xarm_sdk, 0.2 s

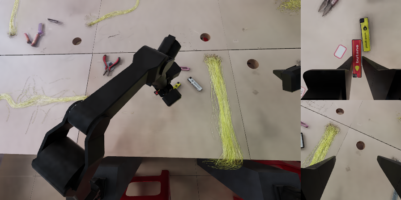R 416 -317 170, 59 9 -80, 36 -92 16, 86. L 395 89 47, 12 -15 -98, -81 -59 -1, 15. Camera 200 106 531, 28 6 -96, 2 -100 -6
right.set_servo_cartesian([416.4, -317.5, 170.4, 168.9, -34.9, 28.1])
right.set_gripper_position(850)
left.set_servo_cartesian([395.4, 89.3, 47.1, -179.7, -11.1, -53.8])
left.set_gripper_position(145)

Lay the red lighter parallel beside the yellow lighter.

left.set_servo_cartesian([402.9, 91.2, 45.7, -180.0, -11.7, -46.7])
left.set_gripper_position(0)
